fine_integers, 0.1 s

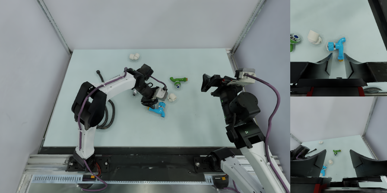R 285 -260 320, 100 2 5, 3 -98 -18, 87. L 298 -23 68, -25 -65 -72, -91 40 -4, 40. Camera -124 11 853, 51 2 -86, 1 -100 -2
28494,-26019,32009,-20663,1663,-21668,8700,29833,-2349,6799,13223,-20651,5873,3950

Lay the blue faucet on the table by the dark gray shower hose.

28493,-26017,32027,-20656,1664,-21672,8700,29606,-2674,4308,13473,-20497,5811,3992
